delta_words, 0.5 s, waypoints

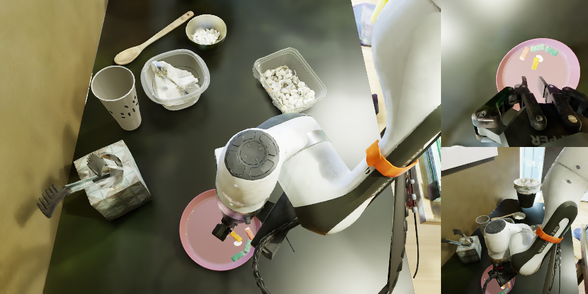R 27 748 199, -3 100 2, -57 0 -82, 26. Camera 817, 0 89 45, 100 0 0

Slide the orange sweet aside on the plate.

R left 9 down 21 near 11 tipaway 1 cw 2
